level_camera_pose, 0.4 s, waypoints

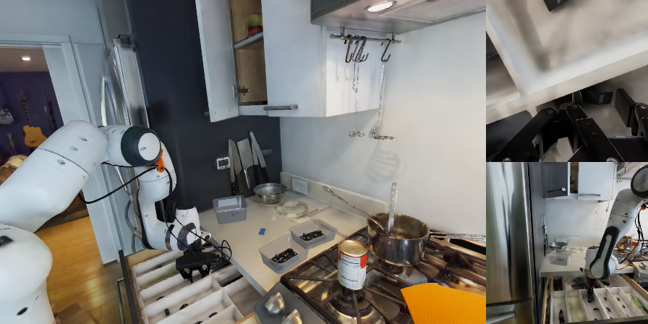R -258 720 846, 0 100 0, -98 0 -18, 40. Camera 580, -2 25 97, 100 9 0
R436680462500600500402500482040

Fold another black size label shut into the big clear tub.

R436680462500600501401500483036
